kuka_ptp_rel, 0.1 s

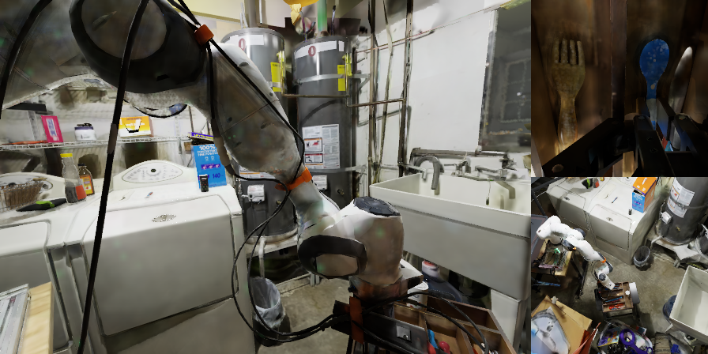R joints -24 65 -6 -87 30 156 -69, 597 -333 -209, 16 5 -99, -27 96 0, 11. Camera 180 -468 244, 68 71 -17, 71 -70 -6

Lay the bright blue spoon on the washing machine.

PTP_REL {A1 0.38, A2 -2.02, A3 -0.30, A4 -1.73, A5 -0.04, A6 -0.29, A7 0.13}
GRIP(0.0)
